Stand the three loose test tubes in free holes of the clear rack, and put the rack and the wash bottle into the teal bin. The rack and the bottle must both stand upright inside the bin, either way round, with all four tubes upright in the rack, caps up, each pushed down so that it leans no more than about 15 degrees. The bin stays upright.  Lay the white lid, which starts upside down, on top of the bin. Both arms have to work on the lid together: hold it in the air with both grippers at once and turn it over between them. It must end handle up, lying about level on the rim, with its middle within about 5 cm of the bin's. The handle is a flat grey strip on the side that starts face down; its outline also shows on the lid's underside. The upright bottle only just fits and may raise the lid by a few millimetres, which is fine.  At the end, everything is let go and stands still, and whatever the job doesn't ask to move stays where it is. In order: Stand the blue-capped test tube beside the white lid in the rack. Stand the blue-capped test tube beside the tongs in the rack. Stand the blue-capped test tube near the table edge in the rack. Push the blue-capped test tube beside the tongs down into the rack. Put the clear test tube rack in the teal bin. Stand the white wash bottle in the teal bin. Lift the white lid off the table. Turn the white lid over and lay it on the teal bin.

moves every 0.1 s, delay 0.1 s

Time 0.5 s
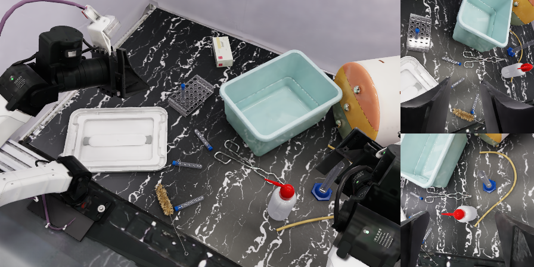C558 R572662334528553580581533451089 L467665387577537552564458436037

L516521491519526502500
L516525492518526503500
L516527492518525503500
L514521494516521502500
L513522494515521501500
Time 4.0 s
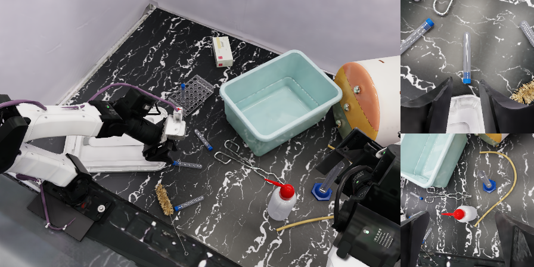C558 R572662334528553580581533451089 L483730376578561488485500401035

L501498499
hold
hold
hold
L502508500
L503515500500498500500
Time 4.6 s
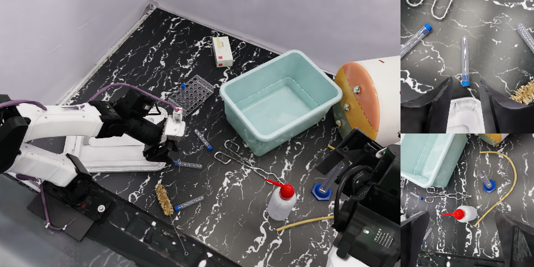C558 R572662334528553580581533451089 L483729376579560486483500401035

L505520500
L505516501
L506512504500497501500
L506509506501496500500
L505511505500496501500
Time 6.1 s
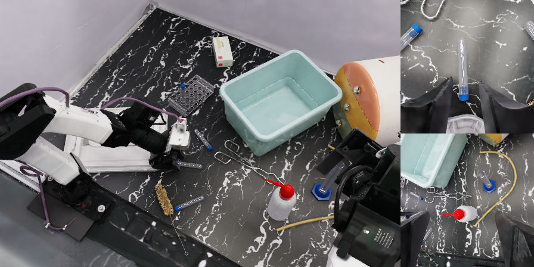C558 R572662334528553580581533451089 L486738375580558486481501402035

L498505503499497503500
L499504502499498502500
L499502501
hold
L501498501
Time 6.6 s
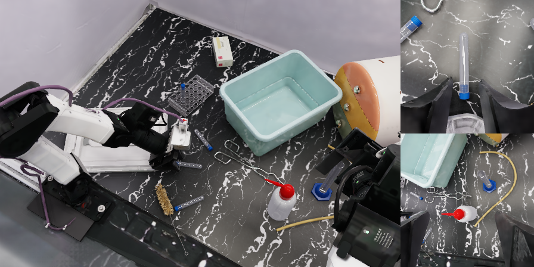C558 R572662334528553580581533451089 L486740375579561487484500401035

L501498501
L501498501
L501498501
L501498500
L501498500
L501498500
L501498500
L501498500501500500466
L501498500501500500466
L501498501501500500478
L501498500501500500490
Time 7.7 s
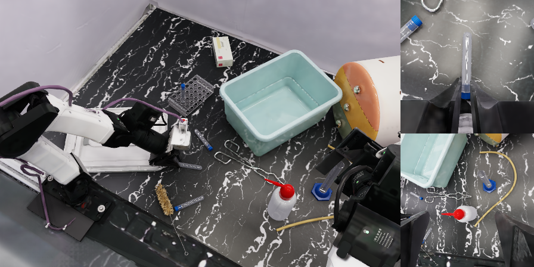C558 R572662334528553580581533451089 L486740376579561487484500401011

L500499500500500500490
L500499500500500500490
hold
hold
L502487501501501502490
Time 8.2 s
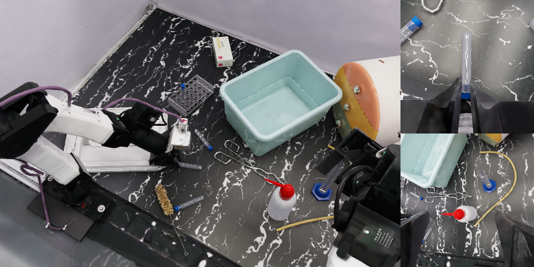C558 R572662334528553580581533451089 L486740375579561487484500401011

L504474500502502504490
L499474508506505509490
L491484513509508515490
L481501518510509522491
L476510519511511526490
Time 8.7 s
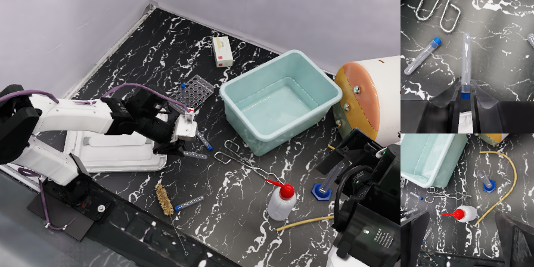C558 R572662334528553580581533451089 L489728379576564489480507402011

L479508525512512526490
L483502530514512526490
L487498531515513525491
L489497530516514524491
L487498528516515525491
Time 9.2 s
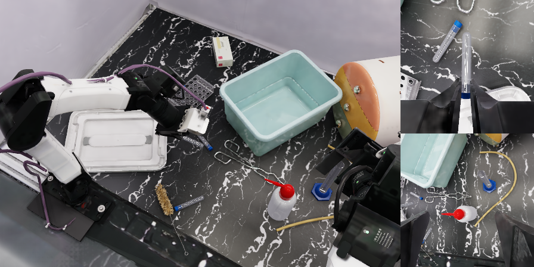C558 R572662334528553580581533451089 L488725388559581492466516407011

L487498527515515525491
L489498527515515525491
L490498526515515525491
L492498524516515525491
L493497524516514525491
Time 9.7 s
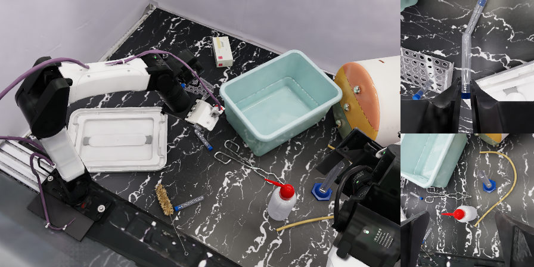C558 R572662334528553580581533451089 L489720401536593505447525419011

L494497523516514525491
L494497524517514525491
L492499522517514525491
L492500520516514526491
L491500519516514526491
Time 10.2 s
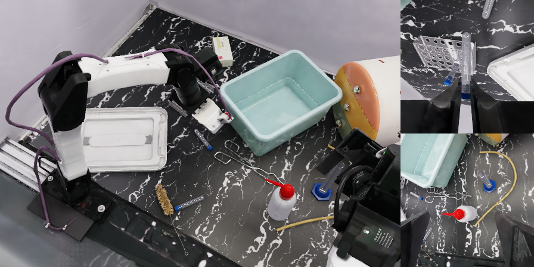C558 R572662334528553580581533451089 L491716410516597520429526434011

L491500518516514527491
L489500517516513527491
L489499516516513526491
L490500513512510521491
L490500512512509520491
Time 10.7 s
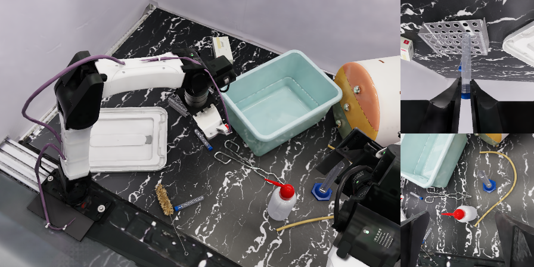C558 R572662334528553580581533451089 L491714414499594535416519448011

L492499512513510521491
L493501510511509519491
L495501510513510520491
L495500512514510521491
L494502510512508518491
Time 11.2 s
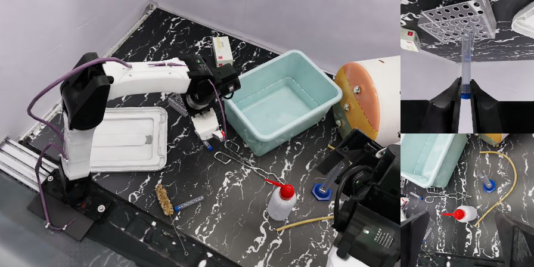C558 R572662334528553580581533451089 L491712418489586550409511460011

L493505507508506515491
L492507505505503511491
L492509503503502510491
L492510501502502509491
L492511501501501509491
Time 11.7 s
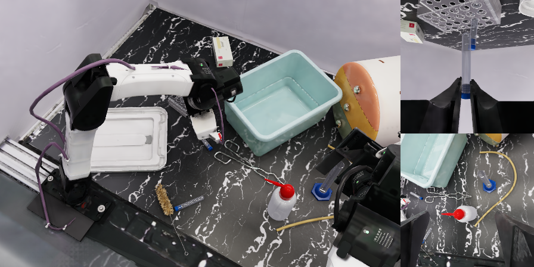C558 R572662334528553580581533451089 L491711420485581557406506466011

L493510500500501508491
L496507500500501505491
L497503500500501503491
hold
hold
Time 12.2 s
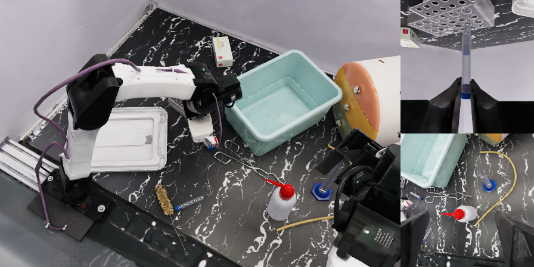C558 R572662334528553580581533451089 L489714420479579557406499467011

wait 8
L501505500
L501511500
L501515500
L500518500
L501519500
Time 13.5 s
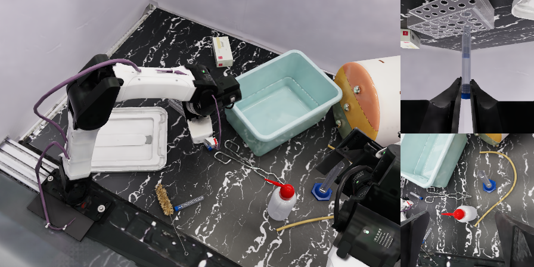C558 R572662334528553580581533451089 L489715420480579558406500467011

L501519501
L501517501
L501517501
L501517500
L500518500
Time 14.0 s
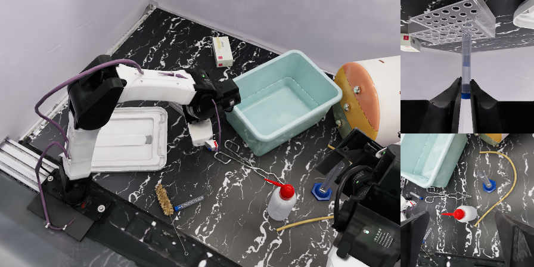C558 R572662334528553580581533451089 L490719420481579558406501467011

L500519500
L500517500
L500514500
L500511500
L499509500
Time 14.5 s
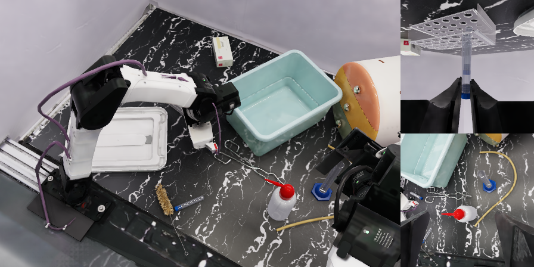C558 R572662334528553580581533451089 L490722420481579558406501467011

L499509500
L499508500
L499508499
L499507499
L499507498
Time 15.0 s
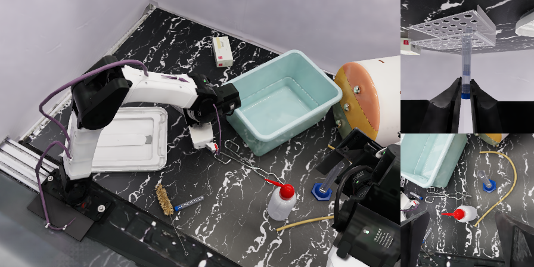C558 R572662334528553580581533451089 L490722421480578559406501467011

L499507497
L499506497
L499506497
L498506497
L499506497
L499506497
L499505497
L499505498
L500505498
L500505497
L500505497
L500505497
L500505498
L499495497
L498485496497500501491
L497479496497500502491
L495473496497500503491
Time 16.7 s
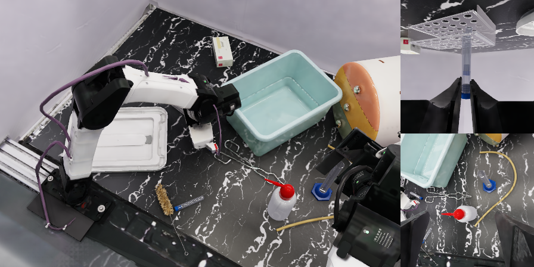C558 R572662334528553580581533451089 L490723420479579558406500467011

L500465502501499500491
L504461506504499497491
L505465507505499496491
L504469507506499496491
L503472506506500496491
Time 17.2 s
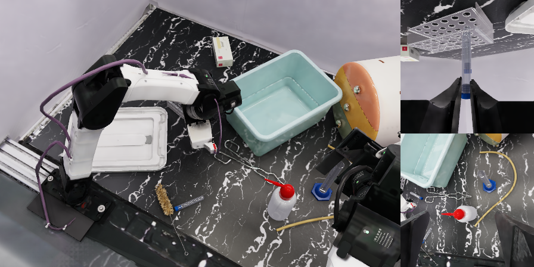C558 R572662334528553580581533451089 L489721418477582553406495468011

L503472506507500496491
L504472507507499496491
L504472507507499496491
L503473507507499496491
L501477506506499497491
L499483504505500498491
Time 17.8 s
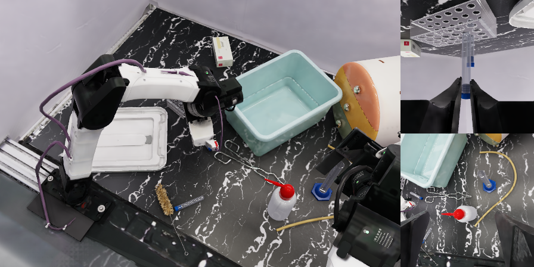C558 R572662334528553580581533451089 L490718419478581555405497468011

L499489503503500498491
L500495501
hold
L501503500
L501503500
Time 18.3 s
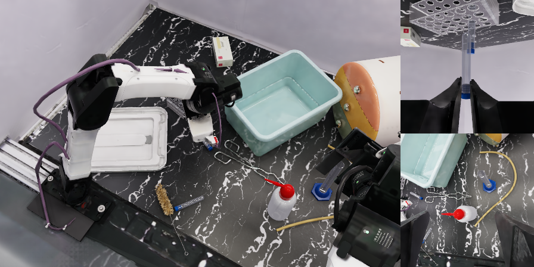C558 R572662334528553580581533451089 L490713420480579558405500467011

L501503500
L501503500
L501503500
L501503500
L500503499
L500503499
L500503499
L497507497
L495512495500500500491
L495515495
L496513496
L500508499
L502509499
L501510499
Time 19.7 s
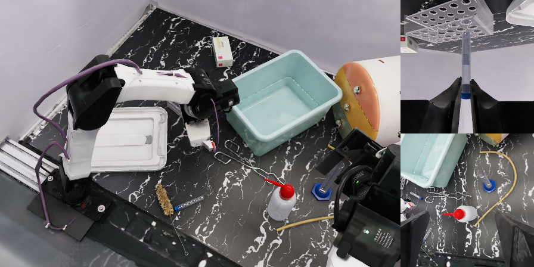C558 R572662334528553580581533451089 L488718419479579557405498467011

L501512499
L500514499
L500515498
L500515498
L500516499
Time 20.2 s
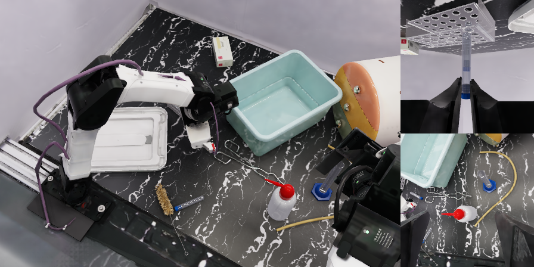C558 R572662334528553580581533451089 L488721419480579558405500467011

L500517499
L500519499
L500518498
L499516498
L499515497
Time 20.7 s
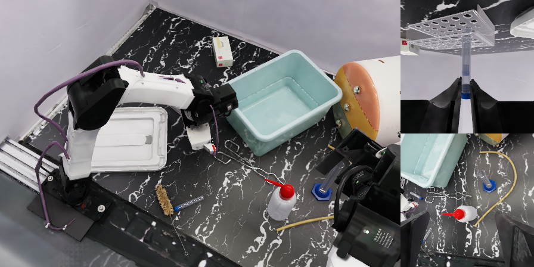C558 R572662334528553580581533451089 L489722419481579559406502467011

L498515497
L498515497498500502491
L498515497498500503491
L498514497498500502491
L498514496497499502491
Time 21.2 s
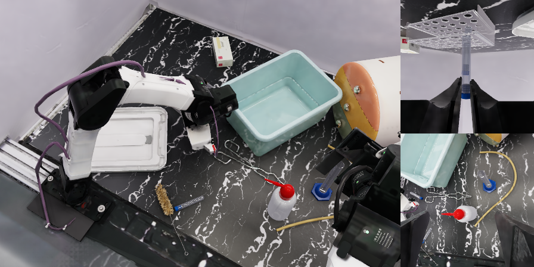C558 R572662334528553580581533451089 L489722420481577561405502468011

L498513496496499501491
L498513496495499501491
L498512495494500501491
L499512495494500501491
L499512495494500501491
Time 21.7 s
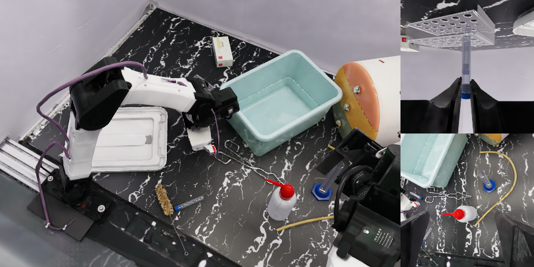C558 R572662334528553580581533451089 L489723420480575563405502468011

L499512495494500501491
L499512495494500500491
L499512495494500500491
L499512495494500500491
L499512495494500500491
L498508498494499501491
L497503501493499501491
L498504500494499501491
L499504500494499500491
L501506499494499500491
L503508497494500499491
L503508497495500499491
L503511497495500499491
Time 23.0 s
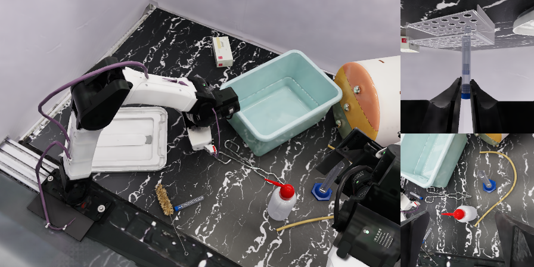C558 R572662334528553580581533451089 L489723420479576562405501468011

L503513496495500499491
L502513496495500499491
L502513496494500499491
L502513496494500499491
L502513496494500499491
L501513496494500499491
L501513496494500499491
L502513496494500499491
L502513496494500499491
L502513496494500499491
L502513496494500499491
L502513496494500499491
L502513496494500499491
L501513496494500499491
L499504498494499500491
L496496500494499500491
L498496498494499500491
L501497497494500499491
L502499496495500499491
L503499498
L503495501
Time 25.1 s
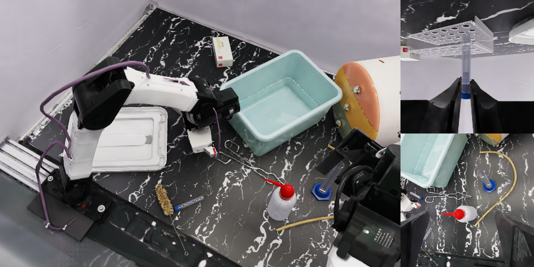C558 R572662334528553580581533451089 L489726418479580557405499468011

L502493502503500498491
L502491503503500498491
L502492504504499498491
L502493504504499498491
L502492504504499498491
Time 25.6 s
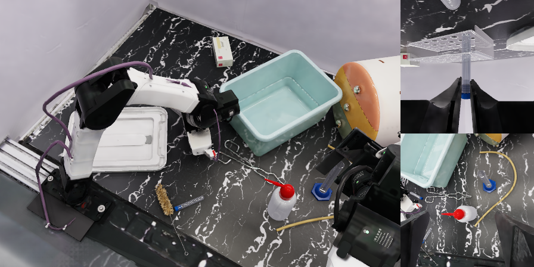C558 R572662334528553580581533451089 L489728418479581555405497468011

L501491504504499498491
L501489504504499498491
L501489504504499498491
L501489504504499498491
L501489504504499498491
L501490504504499498491
L501490504504500498491
L501490504504500499491
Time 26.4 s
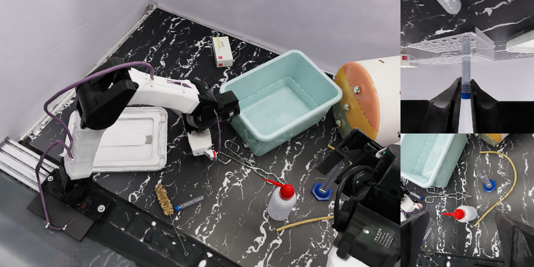C558 R572662334528553580581533451089 L489729418479581555406498467011

L501490503503500499491
L500491503
L500492502
L501493501
L501494500
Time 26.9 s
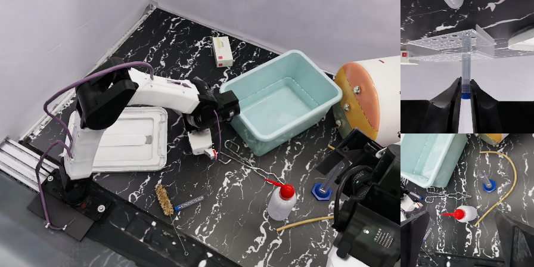C558 R572662334528553580581533451089 L489728419479579557406498467011

L501496500
L501498501
hold
hold
hold
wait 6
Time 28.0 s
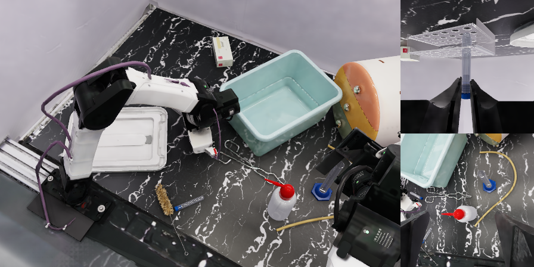C558 R572662334528553580581533451089 L489726419480579558406500467011

hold
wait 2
L500501499500500500525
L500501499500500500525
L500501499500500500522
hold
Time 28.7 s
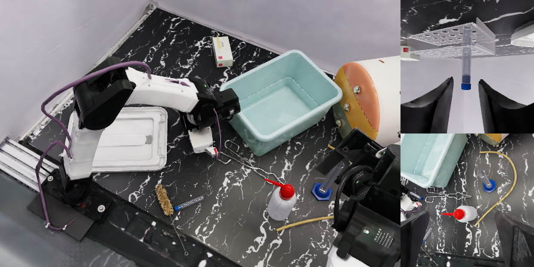C558 R572662334528553580581533451089 L490726419480579558406500467034

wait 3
L499488495499500501500
L500475490
L505476480493502500500
L510482469487503497500
L511500461481505496500
